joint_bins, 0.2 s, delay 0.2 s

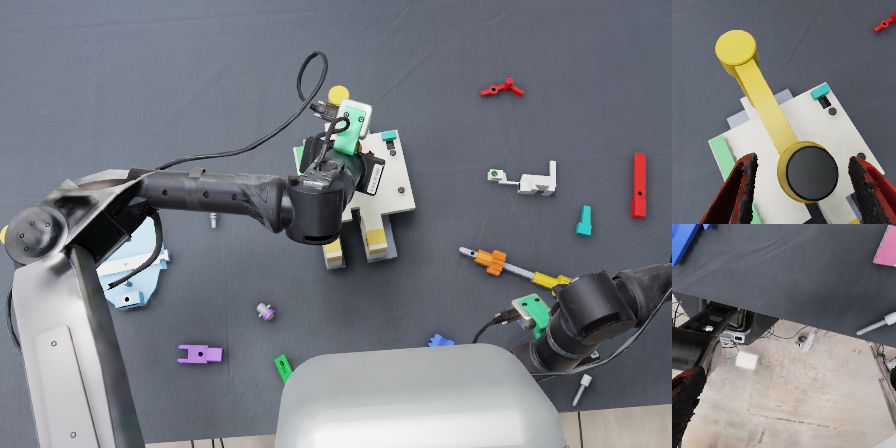R joints 25 122 -23 -2 -90 86, 151 -249 155, -28 2 -96, 21 -97 -8, 99. L joints -38 162 -63 44 81 -80, 487 -8 240, 59 -27 -76, -42 -91 0, 52. Camera 169 47 1035, 26 -3 -97, -10 -99 0

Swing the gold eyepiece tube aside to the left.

128 128 128 128 128 128 254 129 128 127 129 128 129 129
